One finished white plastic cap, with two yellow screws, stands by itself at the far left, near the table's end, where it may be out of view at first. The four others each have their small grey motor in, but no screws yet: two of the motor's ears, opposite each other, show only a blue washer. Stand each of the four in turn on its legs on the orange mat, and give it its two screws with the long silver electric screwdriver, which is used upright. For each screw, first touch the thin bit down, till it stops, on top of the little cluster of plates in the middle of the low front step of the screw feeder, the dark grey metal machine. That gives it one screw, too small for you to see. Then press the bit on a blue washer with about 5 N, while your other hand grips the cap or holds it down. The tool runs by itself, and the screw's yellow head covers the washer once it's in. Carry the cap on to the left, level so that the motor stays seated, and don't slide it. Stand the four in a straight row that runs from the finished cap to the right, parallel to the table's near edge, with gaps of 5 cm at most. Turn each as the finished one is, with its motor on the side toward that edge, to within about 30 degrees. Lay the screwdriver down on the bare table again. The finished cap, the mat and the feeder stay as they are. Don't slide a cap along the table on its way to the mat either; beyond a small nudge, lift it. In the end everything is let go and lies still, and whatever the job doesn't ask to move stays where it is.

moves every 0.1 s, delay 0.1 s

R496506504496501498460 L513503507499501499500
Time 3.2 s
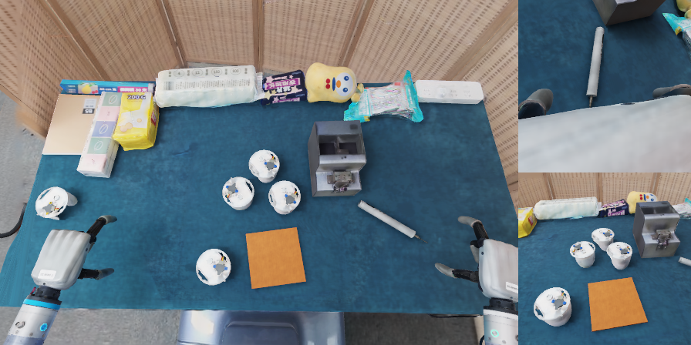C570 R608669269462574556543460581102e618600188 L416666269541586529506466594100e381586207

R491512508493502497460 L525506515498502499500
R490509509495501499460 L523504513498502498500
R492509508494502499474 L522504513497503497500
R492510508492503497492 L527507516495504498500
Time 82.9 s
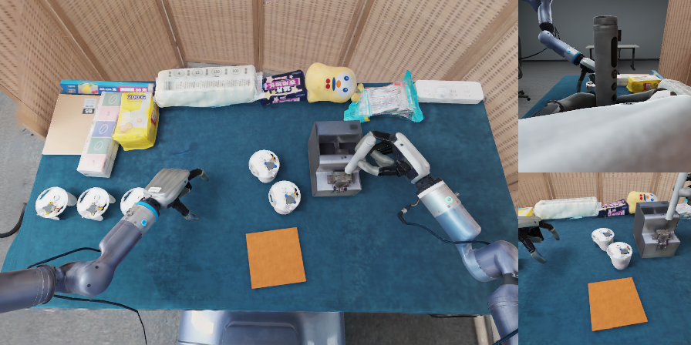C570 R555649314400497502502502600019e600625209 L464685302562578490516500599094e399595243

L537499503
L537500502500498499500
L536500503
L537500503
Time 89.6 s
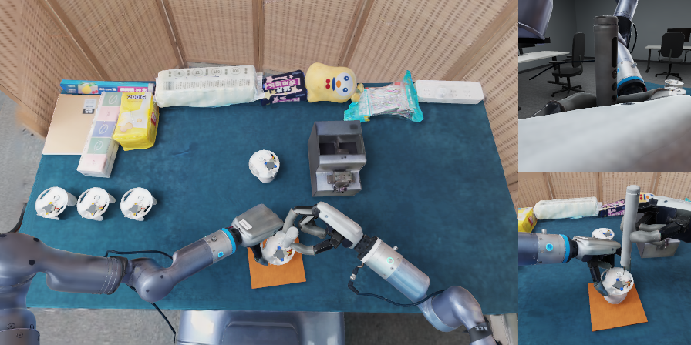C570 R514651269407497464464501593019e601629190 L510687269546576454570500571084e415602254

R492505490 L498504494501505501490
R494507492500498500490 L499505495500505500490
R494507493 L499506496501505500490
R495506495 L500504496501504500490
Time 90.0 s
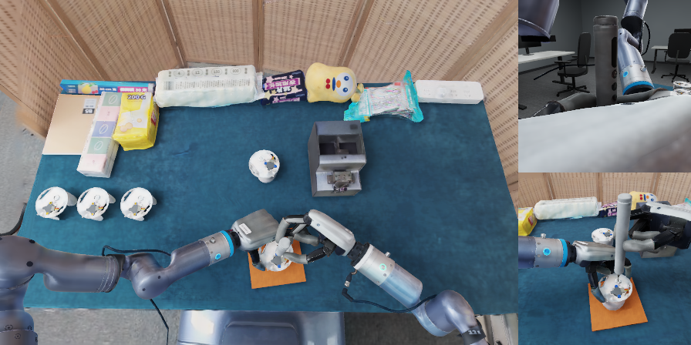C570 R511652265408497461461501592019e600630189 L509690266541577451576501565084e414603253

R497505497 L501503498
R499505499 L501505500501502500490
R500505499 L501505500
R500505499 L501502499
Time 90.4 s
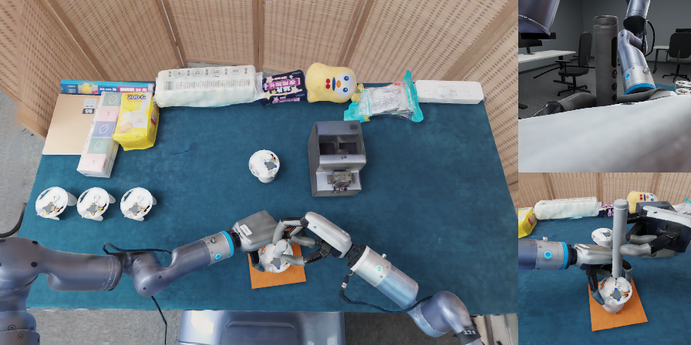C570 R510654264408496460460501592019e599631189 L509691266540577450578500563084e414604253

R500506499 L501502499
R500505500
R500503500
hold
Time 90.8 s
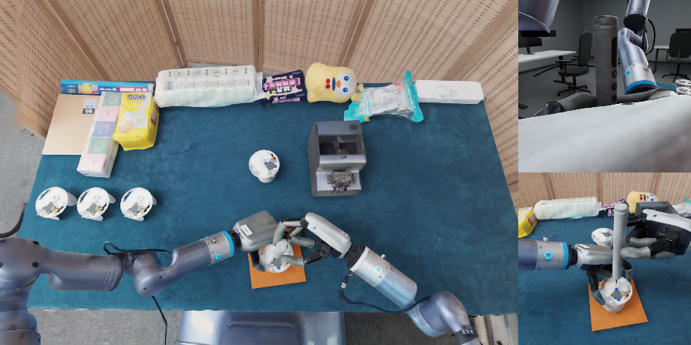C570 R510655264408496460460501592019e598631189 L509691266540577451578500563084e414604253

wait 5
R501502500
R502504500
R501505500
R500504500
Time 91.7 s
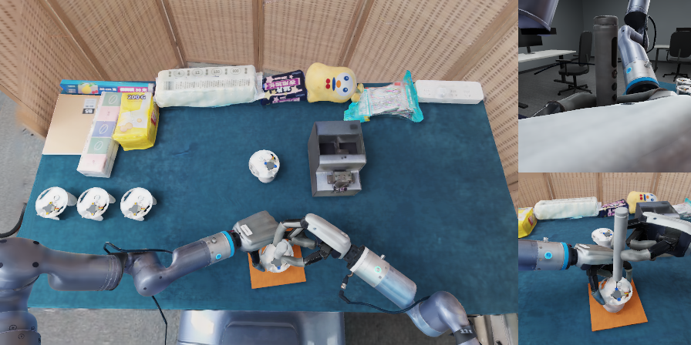C570 R510656264408497460460501592019e598631189 L509691266540577451578500563084e415604253

R500503500
R500503500
R500503501
R501504501
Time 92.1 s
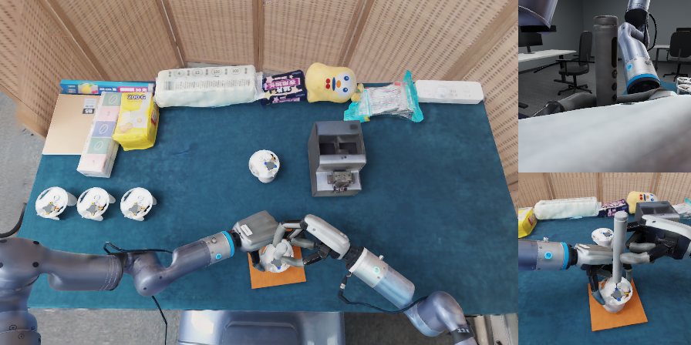C570 R510658264408496460460501592019e597632189 L510691266540577451578500563084e415604253

R501504501
R501505501
R502506501
R500500500500500500490
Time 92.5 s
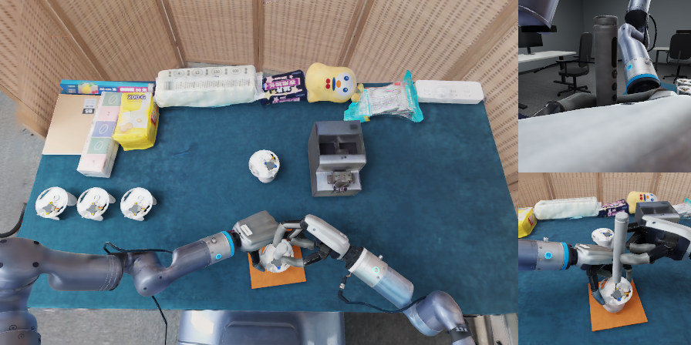C570 R510658264408495460460500592019e596633189 L510691266540577451578500563084e415604253

hold
hold
hold
hold
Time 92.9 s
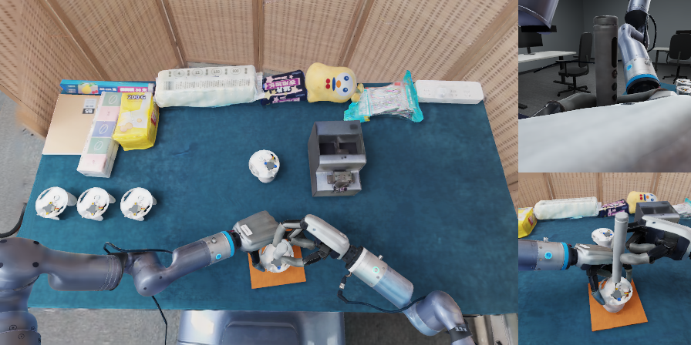C570 R510658264408495460460500592019e596633189 L510691266540577451578500563084e415604253

R503492501500501500490 L500501499500501500520
R505483503500503500490 L500501499500501500520
R516483511500505500490 L500499499500501500511
R525487518500506500490 L501496500500500500505
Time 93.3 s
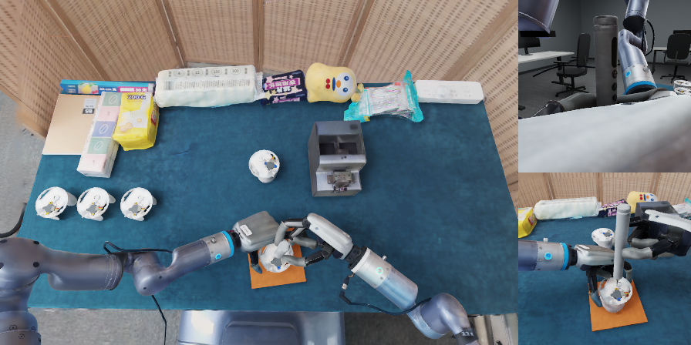C570 R513653265407495463463500593019e598631188 L509692265540577450578500563094e414604253

R523492517500505500490 L500495500
R520494519500505500490 L501493501500495499500
R522494525500506500490 L501491501501490500500
R522494526500506500490 L501490501499488499500
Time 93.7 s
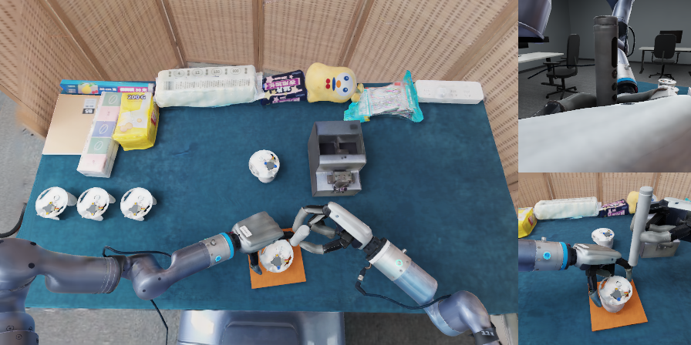C570 R521651272405496470469501595019e601629188 L509690265541578453575500566094e414604252

R521495527500506500490 L501493500498488498500
R520495528500506500490 L500498501499488499500
R519494527500506500490 L501499500499489499500
R519494528500506500490 L501498500500489499500
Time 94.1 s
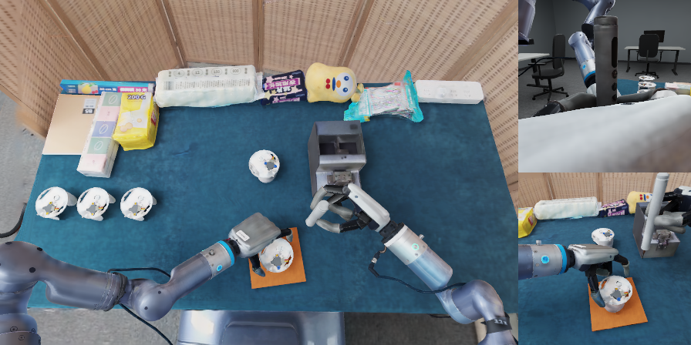C570 R530650283403496478478501598019e602627192 L509688265549577459563501577094e414607251

R521495530500506500490 L501498501500488499500
R520495528500506501490 L501499500500488499500
R519495527500506501490 L501499501500488499500
R519495529500506500490 L501498501500488499500
